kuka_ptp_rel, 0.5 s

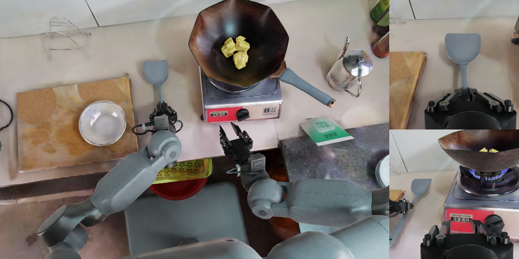R joints -26 15 -64 130 70 17 51, 404 -209 117, 83 14 -55, 10 -99 -10, 40. L joints 32 -75 32 -86 -67 22 -63, 553 -11 24, 74 -1 -67, -1 -100 0, 13. Camera 144 -54 1194, 24 -5 -97, -19 -98 0

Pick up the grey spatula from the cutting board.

R: PTP_REL {A1 0.76, A2 0.82, A3 -0.78, A4 0.23, A5 -4.05, A6 -4.69, A7 1.71}
R: GRIP(39.9)
L: PTP_REL {A1 0.18, A2 -0.59, A3 1.24, A4 3.63, A5 1.11, A6 -2.49, A7 2.59}
L: GRIP(0.0)
